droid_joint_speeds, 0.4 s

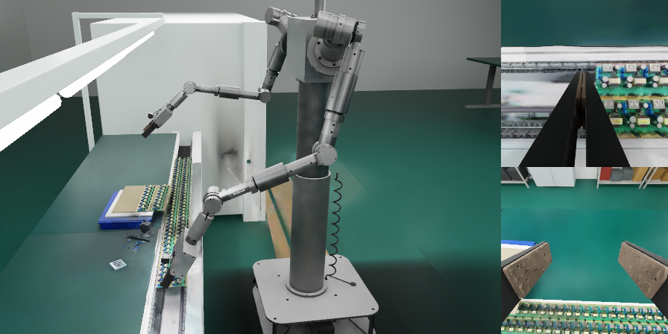R joints 112 -101 -66 -78 10 51 -6, 723 -412 239, 73 0 -69, -1 -100 -1, 78. L joints 70 102 -97 -53 -8 37 -4, 621 510 13, 51 -2 -86, -5 -100 0, 0. Torso joints 369. Base. Camera 538 1719 823, -14 -93 -34, -99 15 0

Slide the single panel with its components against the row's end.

[0.00, 0.00, 0.00, 0.00, 0.00, 0.00, 0.00, 0.00, 0.15, -0.02, 0.01, -0.35, -0.02, 0.22, 0.00, 1.00, 0.000, 0.000, 0.000, 0.000]
